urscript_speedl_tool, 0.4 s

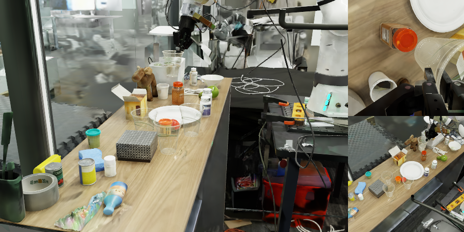R 22 300 1615, -26 91 -31, -57 -41 -71, 6. Camera 533, 0 35 94, 100 0 0

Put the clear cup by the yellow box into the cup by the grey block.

speedl(in_tool([0.035, 0.104, 0.049, 0.02, 0.08, -0.21]), a=5)
rq_move(234)
